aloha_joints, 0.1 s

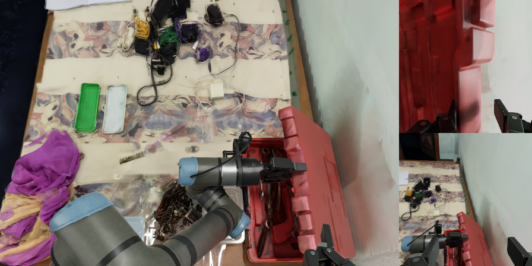R joints 68 -134 79 -90 -82 -13, 256 -225 727, 81 -18 -56, -14 -98 11, 88. L joints 42 -46 93 -223 -132 -89, 485 -298 277, 3 -100 -4, 1 -4 100, 50. Camera 195 -25 1153, 42 -1 -91, -1 -100 0
[0.734, -0.798, 1.615, -3.894, -2.301, -1.546, 0.58, 1.189, -2.335, 1.383, -1.563, -1.427, -0.235, 1.00]

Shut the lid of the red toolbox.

[0.759, -0.844, 1.696, -3.803, -2.318, -1.463, 0.66, 1.189, -2.335, 1.383, -1.563, -1.427, -0.235, 1.00]
